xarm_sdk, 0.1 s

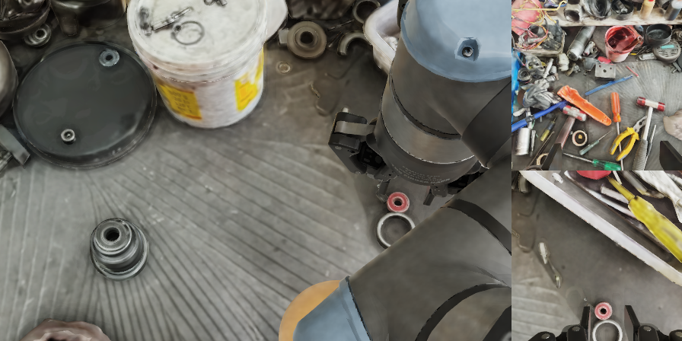R 528 -259 39, 7 -4 -100, -54 -84 0, 34. L 372 359 427, 49 -1 -87, 0 -100 1, 88. Camera 283 -62 771, 37 -10 -92, -28 -96 -1
right.set_servo_cartesian([528.0, -258.8, 38.8, -179.9, -4.7, -32.7])
right.set_gripper_position(335)
left.set_servo_cartesian([371.8, 359.0, 427.2, 179.2, -29.2, 0.6])
left.set_gripper_position(849)

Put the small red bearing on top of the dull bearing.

right.set_servo_cartesian([529.9, -262.5, 26.9, -180.1, -0.9, -59.7])
right.set_gripper_position(275)
left.set_gripper_position(850)
